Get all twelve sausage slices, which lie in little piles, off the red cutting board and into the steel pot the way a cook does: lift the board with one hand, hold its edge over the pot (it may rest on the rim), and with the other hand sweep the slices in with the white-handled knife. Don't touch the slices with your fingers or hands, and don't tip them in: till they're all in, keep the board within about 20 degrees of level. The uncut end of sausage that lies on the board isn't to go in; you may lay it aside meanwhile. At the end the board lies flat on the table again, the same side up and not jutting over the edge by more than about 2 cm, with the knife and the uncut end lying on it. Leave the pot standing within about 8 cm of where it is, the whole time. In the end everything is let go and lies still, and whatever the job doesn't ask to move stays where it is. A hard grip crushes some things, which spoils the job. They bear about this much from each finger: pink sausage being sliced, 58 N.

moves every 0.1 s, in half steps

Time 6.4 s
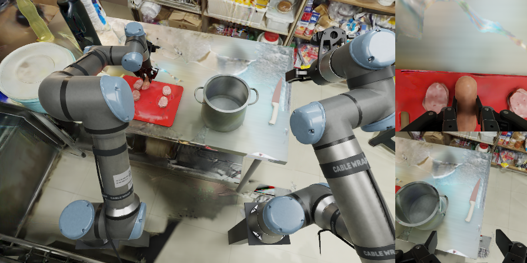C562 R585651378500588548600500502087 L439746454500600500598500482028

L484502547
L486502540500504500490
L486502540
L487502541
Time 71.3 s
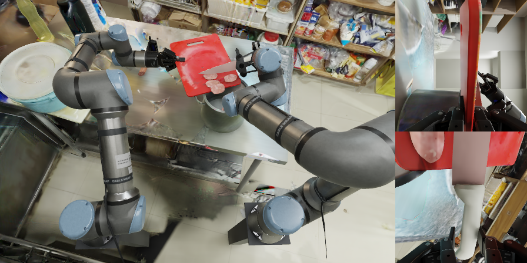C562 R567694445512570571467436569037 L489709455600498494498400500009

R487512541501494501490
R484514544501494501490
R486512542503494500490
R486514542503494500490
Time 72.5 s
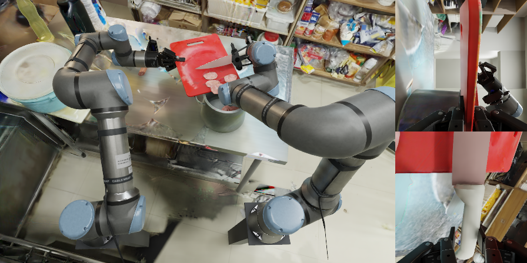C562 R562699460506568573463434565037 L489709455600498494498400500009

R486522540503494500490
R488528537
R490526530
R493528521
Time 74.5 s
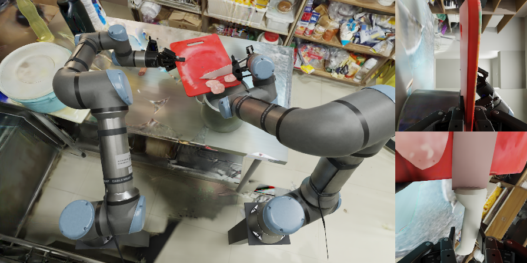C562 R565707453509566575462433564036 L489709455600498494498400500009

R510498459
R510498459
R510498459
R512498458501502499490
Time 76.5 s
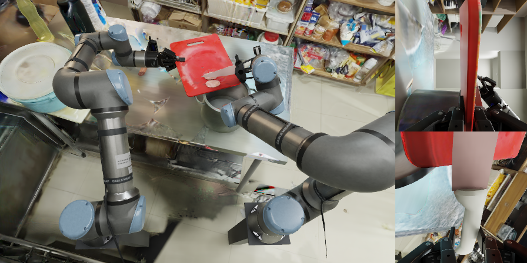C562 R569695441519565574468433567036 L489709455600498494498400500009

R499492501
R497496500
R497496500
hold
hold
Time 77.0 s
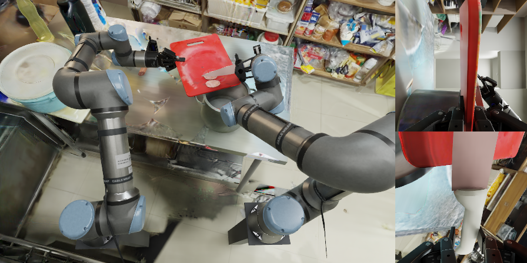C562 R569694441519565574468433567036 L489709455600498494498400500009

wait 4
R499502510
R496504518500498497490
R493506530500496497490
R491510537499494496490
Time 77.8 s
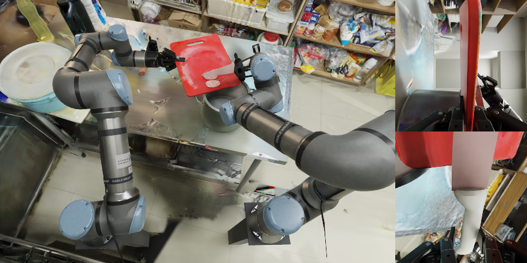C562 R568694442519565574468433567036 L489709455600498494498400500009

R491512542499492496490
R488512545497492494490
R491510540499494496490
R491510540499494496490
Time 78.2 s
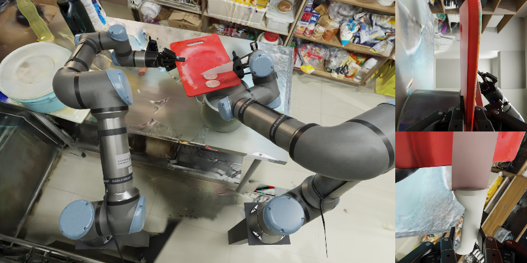C562 R567695447518565574464434566036 L489709455600498494498400500009

R491510540499494496490
R491512542499492496490
R488512545497492494490
R490512544499492496490
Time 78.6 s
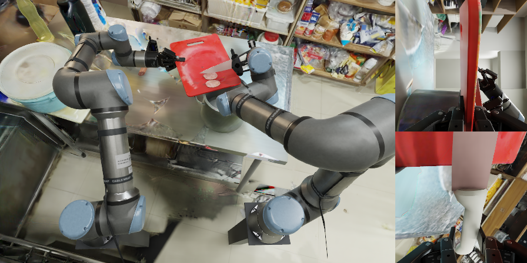C562 R566696452517565574461435565036 L489709455600498494498400500009

R490512544499492496490
R490512544499492496490
R488512545497492494490
R490512547497492494490
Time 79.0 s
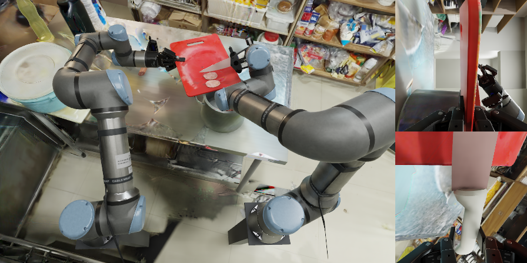C562 R564697457516565575458436564036 L489709455600498494498400500009

R490512544497494494490
R490512544497494494490
R490514544499494496490
R490514547499492496490
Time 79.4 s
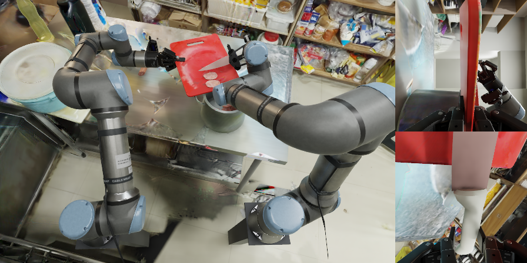C562 R563698463515565575455438564036 L489709455600498494498400500009

R490514547499492496490
R491512542499492496490
R490516541499494496490
R491520540499494496490
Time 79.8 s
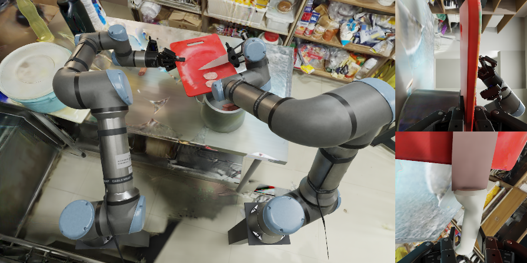C562 R561699468514565575452439562036 L489709455600498494498400500009

R491522540499494496490
R493528532
R496532524500498497490
R499532513501502496490
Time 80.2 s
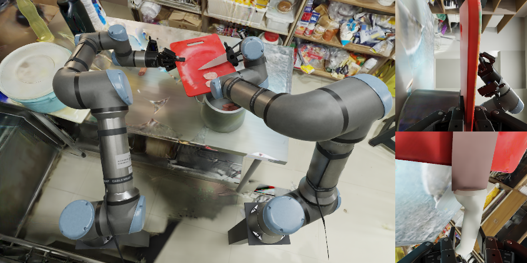C562 R560702472513565575450439561036 L489709455600498494498400500009

R501530504501504496490
R506522492503504494490
R507518482
R510514473
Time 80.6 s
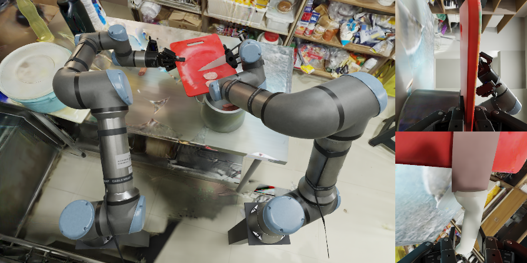C562 R561704471515564575449440562036 L489709455600498494498400500009

R513510468
R513504465
R513502462501502499490
R513500459
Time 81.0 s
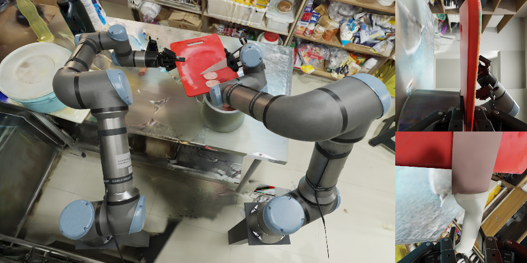C562 R562705468516564575449440562036 L489709455600498494498400500009

R513500459
R513500459
R513500459
R514500460501502499490
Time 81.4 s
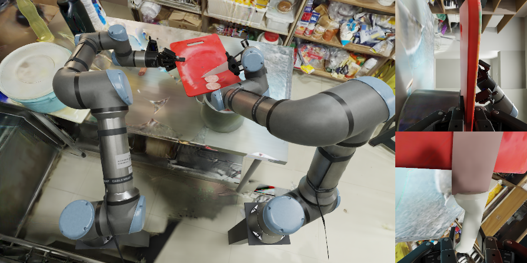C562 R563705463517563576449440562036 L489709455600498494498400500009

R514500460
R514500460
R513502459
R513502459
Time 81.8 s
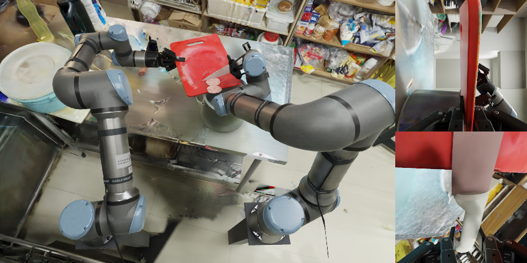C562 R565705458518563576449440562036 L489709455600498494498400500009

R513502459
R513502459501502499490
R513500459
R516500459
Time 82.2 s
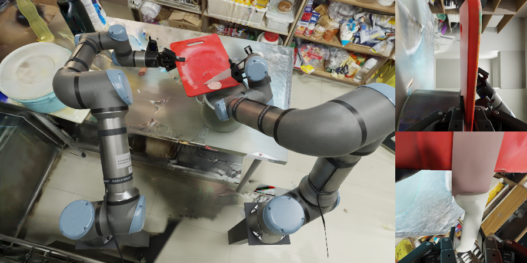C562 R567705453518562576450440562036 L489709455600498494498400500009

R516500459
R514500460
R514500460501500499490
R512496466
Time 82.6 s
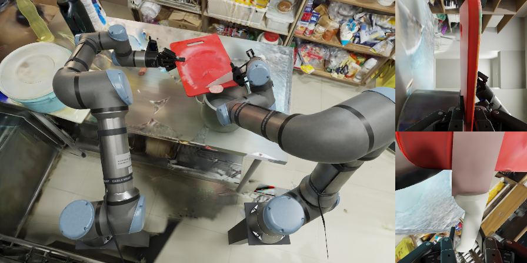C562 R568705449519562576450440562036 L489709455600498494498400500009

R510492470501502499490
R513478473500510497490
R514464475499520499490
R520450472499532499490
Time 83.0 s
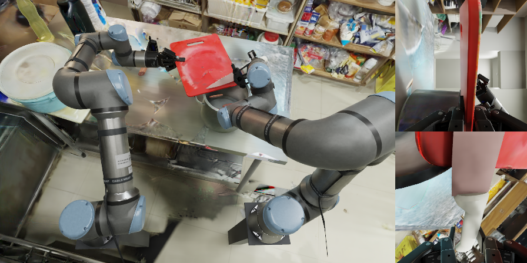C562 R570702445522562576451440563036 L489709455600498494498400500009

R524438468500540500490
R523438472500540500490
R521444473500536500490
R516460482501526499490
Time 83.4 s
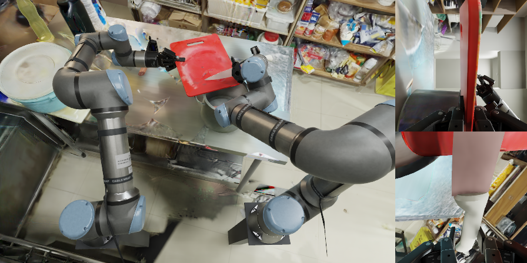C562 R572696442534562571462440570036 L489709455600498494498400500009

R510476487501516499490
R506486494501508499490
R503494497
hold
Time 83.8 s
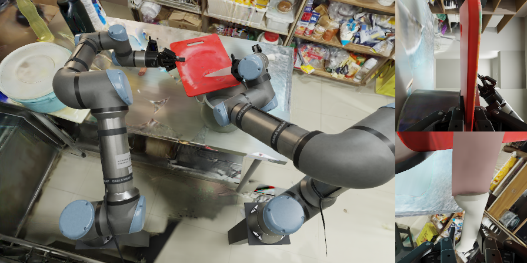C562 R573693441538561569465440572036 L489709455600498494498400500009

hold
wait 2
R493502499497506503490
R486502497496510504490
R476502493491520506490
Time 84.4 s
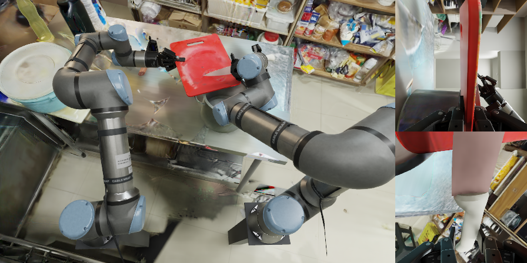C562 R573693441539562568467440573036 L489709455600498494498400500009

R466504491489526506490
R460504488487532507490
R468504490490526504490
R465504490489528506490
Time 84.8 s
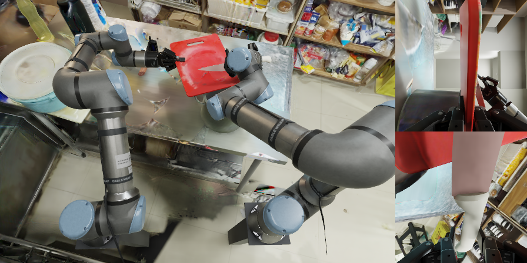C562 R568693439544566561478443579036 L489709455600498494498400500009

R465506490489530506490
R459508490487532507490
R463508491489530506490
R460508488489530506490
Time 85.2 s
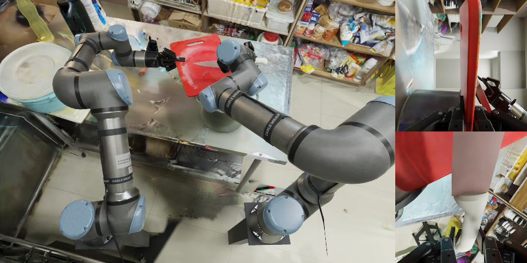C562 R564694438549570552489446584036 L489709455600498494498400500009

R459508487487532507490
R456508487486534506490
R460508488487530507490
R460508488487532507490
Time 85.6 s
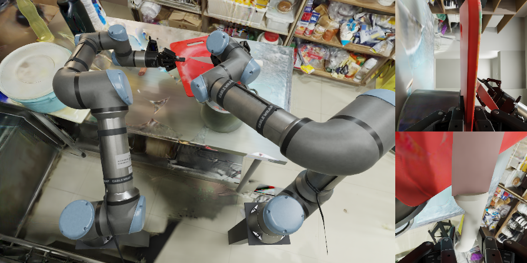C562 R559694437553574541502450587036 L489709455600498494498400500009

R459508487487532507490
R456508487486534506490
R460508488487530507490
R459508487486532506490
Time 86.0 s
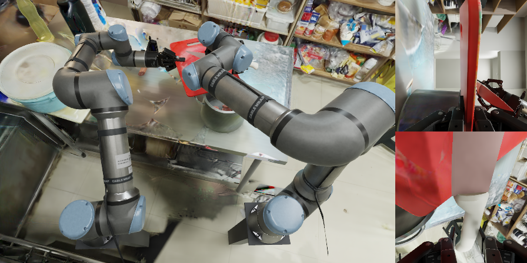C562 R554695436556577530515455588036 L489709455600498494498400500009

R458508488487532507490
R456508487486534506490
R460508488487530507490
R459508487487532507490
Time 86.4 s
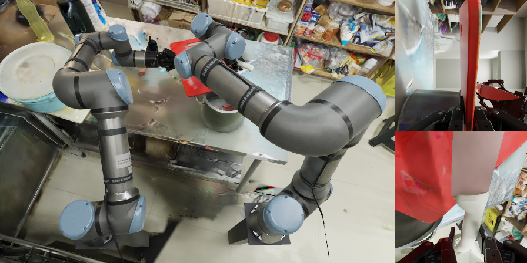C562 R549695434557580518528460588036 L489709455600498494498400500009

R458508488487532507490
R456508487484534507490
R460508488487532507490
R460508488486532506490
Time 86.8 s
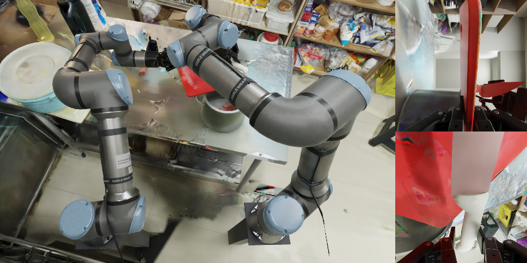C562 R544696433556582507540466585036 L489709455600498494498400500009

R460508488486534506490
R458508488486536506490
R462508490487532507490
R460508488487532507490
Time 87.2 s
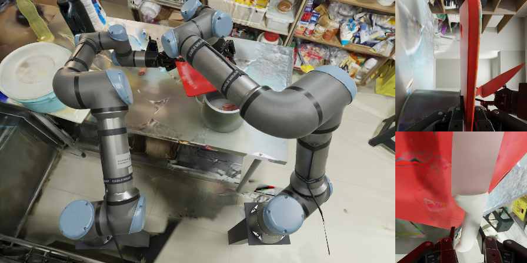C562 R539696431554584494552472580036 L489709455600498494498400500009

R460508488487532507490
R456508487486534508490
R462508490487530507490
R459508490487532507490
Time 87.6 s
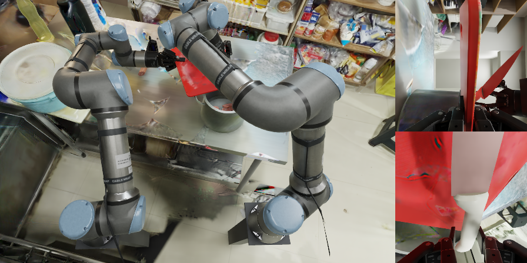C562 R534697430550585483563477574036 L489709455600498494498400500009

R459508490486534506490
R455508488486536506490
R462508490486532506490
R460508488487532507490
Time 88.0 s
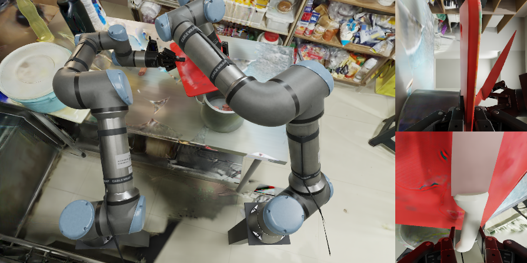C562 R529697429545585472573483566036 L489709455600498494498400500009

R459508490487532507490
R455508488486534508490
R460508491487532507490
R459510490487532507490
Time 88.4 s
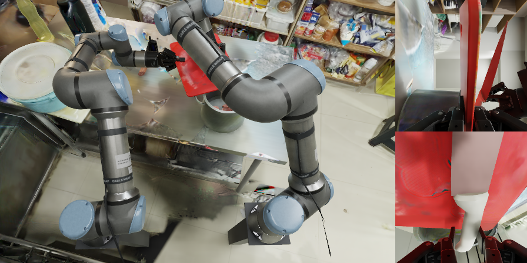C562 R524698427538585463582488556036 L489709455600498494498400500009

R459510490486534506490
R456510490486534506490
R466510491489528506490
R469514491490524504490
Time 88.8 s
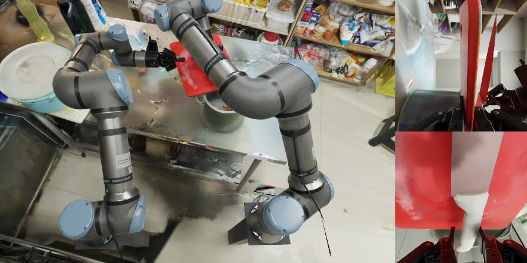C562 R519698426530583454589493546036 L489709455600498494498400500009

R473520493490522504490
R482528496493516504490
R487534499494510503490
R493536499496506501490
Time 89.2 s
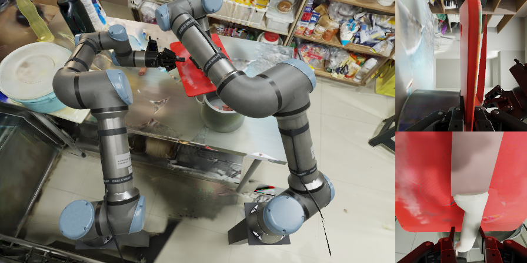C562 R516701426526583450592496540036 L489709455600498494498400500009

R497536500
R500532500
R500526500
R501520501500502500514
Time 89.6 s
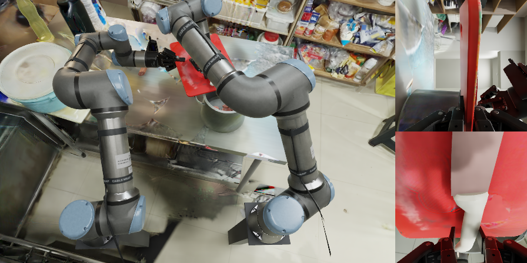C562 R516704426525582449592496539036 L489709455600498494498400500009

R501514501
R501510501500502500520
R501508501500500500520
R501504501500500500518
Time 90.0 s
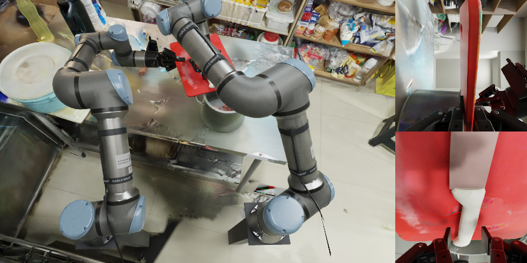C562 R516705426525582449592496539052 L489709455600498494498400500009

R500500500500500500506
R501478504
R501454507
R517424500510502504500
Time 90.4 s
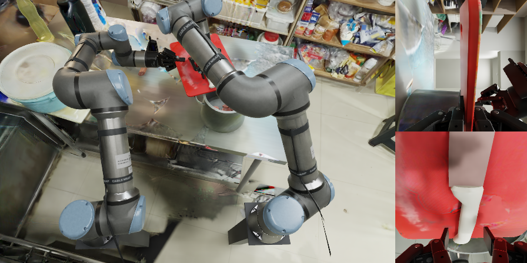C562 R516703426525582449592496538056 L489709455600498494498400500009

R531404492520504509500
R558396471535506513508
R581390451548508517508
R598394437556508520513
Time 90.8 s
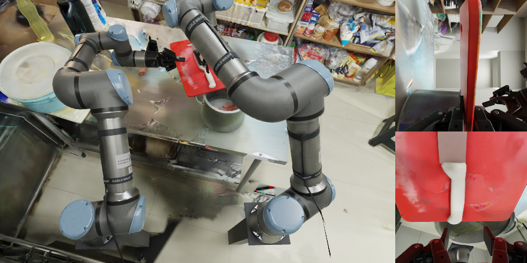C562 R521691424520589459593496536059 L489709455600498494498400500009

R609398426561510522513
R615400423562510523512
R618402420564510524510
R619402419565510523511
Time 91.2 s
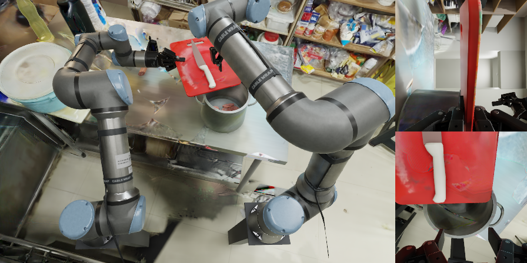C562 R535679415510598483595496531071 L489709455600498494498400500009

R619402419566510524510
R618402417566510524510
R616402419566510524510
R606412426559510520509
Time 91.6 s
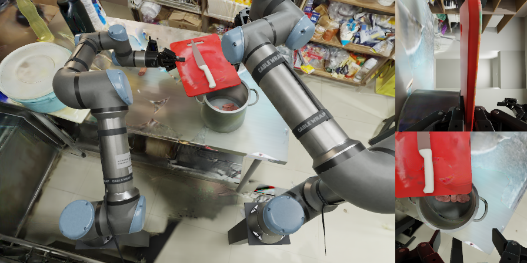C562 R549667405499600510596498526081 L489709455600498494498400500009

R595420434552508519508
R571440452540506514505
R548460466527504510500
R528476480517502506500
